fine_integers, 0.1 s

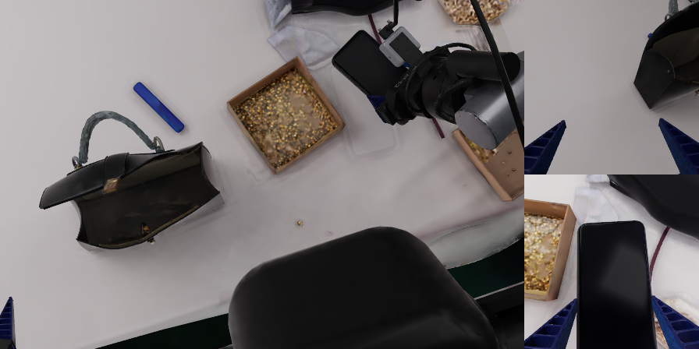R 382 -281 79, 50 26 -83, 47 -89 0, 80. L 240 408 198, 74 -33 -59, -40 -92 2, 103. Camera 140 18 1096, 15 -5 -99, -32 -95 0
38228,-28057,7937,-27904,-6877,-8561,8037,23958,40804,19809,25820,-5233,13130,10340

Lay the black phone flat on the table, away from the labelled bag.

38480,-28092,9382,-27893,-6912,-8689,3898,23958,40804,19809,25820,-5233,13130,10340
